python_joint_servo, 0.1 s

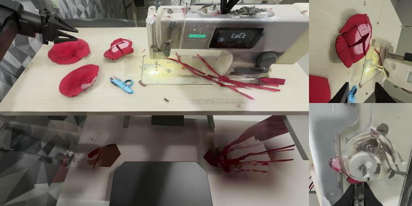R joints -113 28 119 -70 -104 53 76, 620 -167 231, 0 0 -100, 100 -3 0, 10. L joints 56 -47 -39 60 116 18 -77, 681 334 125, 29 -80 -53, 18 -50 85, 30. Torso joints 120. Base. Camera 219 27 399, 50 1 -86, 0 -100 -1
right.servo_j([-1.974, 0.489, 2.069, -1.218, -1.821, 0.918, 1.331])
right.gripper.move(0.010)
left.servo_j([0.973, -0.813, -0.675, 1.045, 2.026, 0.308, -1.341])
left.gripper.move(0.030)
torso.move(0.120)
base.move(0.000, 0.000, 0.000)

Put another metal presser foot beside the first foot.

right.servo_j([-1.980, 0.477, 2.070, -1.191, -1.847, 0.932, 1.350])
right.gripper.move(0.004)
